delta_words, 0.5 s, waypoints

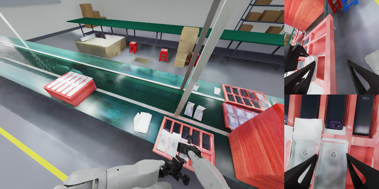R 334 841 217, 13 91 40, 95 0 -31, 79. L 288 849 96, 82 57 11, -34 62 -71, 88. Base. Camera 883, 0 72 69, 100 0 0

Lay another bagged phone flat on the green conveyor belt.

R right 1 down 1 near 3 tipaway 0 close 59 L left 1 up 2 away 1 ccw 1 open 1 B500500500
